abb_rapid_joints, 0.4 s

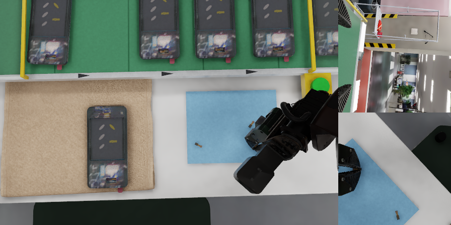R joints -80 -69 108 -87 11 -27 57, 360 -368 19, -12 12 -99, 68 73 0, 4. L joints 21 19 8 -112 25 -2 5, 497 362 165, 100 9 -4, 9 -99 8, 95. Camera 341 -201 840, 12 2 -99, -2 -100 -3
T_ROB_R: MoveAbsJ [-79.7,-68.8,108.2,-86.8,11.0,-27.5,57.4], vmax, fine, tool0;
T_ROB_R: g_MoveTo 3.7;
T_ROB_L: MoveAbsJ [21.4,19.4,7.6,-111.7,24.5,-2.5,5.3], vmax, fine, tool0;
T_ROB_L: g_MoveTo 94.5;

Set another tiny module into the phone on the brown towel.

T_ROB_R: MoveAbsJ [-80.7,-70.8,107.4,-93.5,6.2,-21.0,61.0], vmax, fine, tool0;
T_ROB_R: g_MoveTo 0.0;
T_ROB_L: g_MoveTo 94.6;
